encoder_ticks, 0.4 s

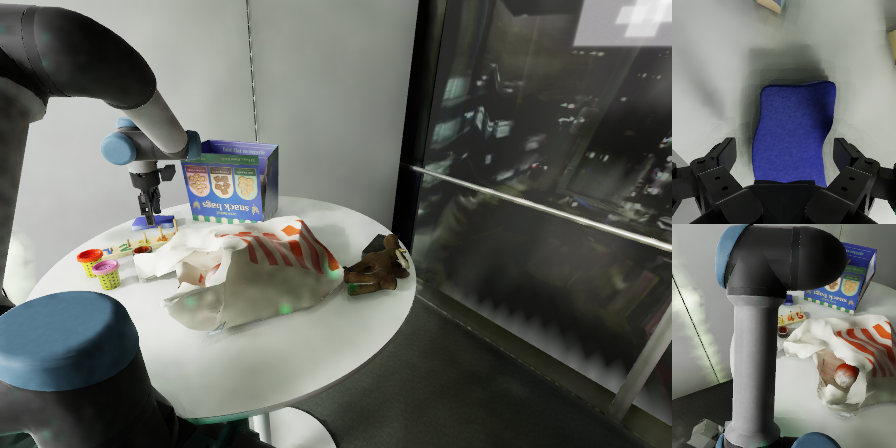R joints -145 -47 79 -122 -90 87, 523 -520 22, 0 -1 -100, -61 79 -1, 85. Camera -356 137 474, 34 -84 -43, -92 -39 3
395,1514,2944,659,1024,3036,85

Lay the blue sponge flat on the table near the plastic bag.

395,1515,2941,668,1025,3036,25
